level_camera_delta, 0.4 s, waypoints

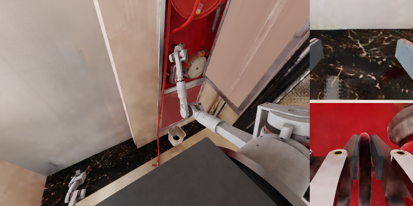R 238 198 939, 41 0 91, 0 100 0, 14. L -634 1037 274, -36 68 64, 88 2 47, 78. Base. Head -29 41. Camera 1452, 0 66 75, 100 0 0

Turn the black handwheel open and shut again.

R486497496500519500495 L500500500500500500500 B500500497 E500500
